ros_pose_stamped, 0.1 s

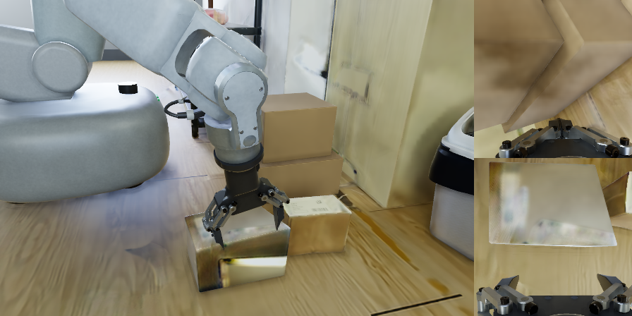R 306 -684 149, 18 17 -97, 98 5 19, 97. L 534 -111 102, 69 -42 -59, -45 38 -81, 0. Camera 159 -1120 507, 25 88 -41, 96 -27 1
right_pose: {position: {x: 0.3060, y: -0.6844, z: 0.1487}, orientation: {x: 0.678, y: 0.724, z: 0.123, w: 0.006}}
right_gripper: {position: 0.0966}
left_pose: {position: {x: 0.5338, y: -0.1110, z: 0.1022}, orientation: {x: -0.401, y: 0.795, z: -0.384, w: 0.242}}
left_gripper: {position: 0.0000}

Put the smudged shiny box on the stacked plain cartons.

right_pose: {position: {x: 0.3069, y: -0.6823, z: 0.1476}, orientation: {x: 0.677, y: 0.725, z: 0.124, w: 0.006}}
